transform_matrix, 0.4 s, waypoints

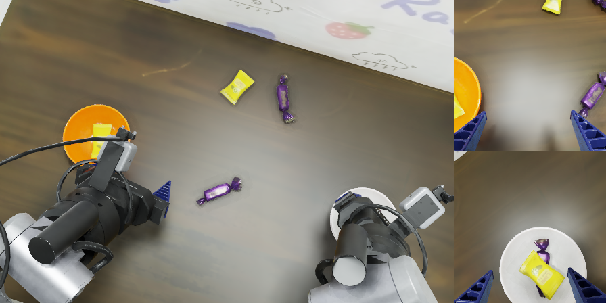R 343 -185 126, 54 -14 -83, -51 -84 -19, 72. L 302 185 100, 65 -16 -74, -15 -99 8, 84. Camera 174 3 1009, 22 7 -97, 30 -95 0
right matrix: 0.673 -0.507 0.538 0.343 -0.523 -0.841 -0.140 -0.185 0.524 -0.187 -0.831 0.126; gripper: 0.072
left matrix: 0.745 -0.146 0.650 0.302 -0.056 -0.986 -0.157 0.185 0.664 0.080 -0.743 0.100; gripper: 0.084

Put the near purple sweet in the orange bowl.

right matrix: 0.672 -0.508 0.540 0.344 -0.522 -0.841 -0.141 -0.185 0.525 -0.187 -0.830 0.127; gripper: 0.074
left matrix: 0.656 -0.341 0.673 0.293 -0.235 -0.940 -0.247 0.124 0.717 0.004 -0.697 0.069; gripper: 0.103
